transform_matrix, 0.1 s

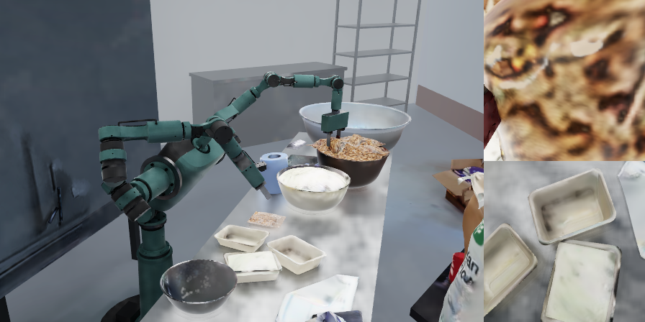R 635 -227 303, 37 43 -82, 67 -74 -8, 86. L 705 566 231, -1 0 -100, 45 89 -1, 60. Base. Camera 1079 -1467 876, -36 87 -34, 92 38 0
right matrix: 0.642 0.669 0.374 0.635 0.521 -0.739 0.427 -0.227 0.562 -0.079 -0.823 0.303; gripper: 0.086
left matrix: -0.893 0.451 -0.006 0.705 0.451 0.893 -0.005 0.566 0.004 -0.007 -1.000 0.231; gripper: 0.060
base: 0.000 0.000 0.000

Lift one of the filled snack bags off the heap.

right matrix: 0.642 0.670 0.374 0.635 0.522 -0.739 0.427 -0.227 0.562 -0.079 -0.823 0.303
left matrix: -0.892 0.451 -0.007 0.705 0.451 0.892 -0.005 0.565 0.004 -0.007 -1.000 0.231; gripper: 0.019
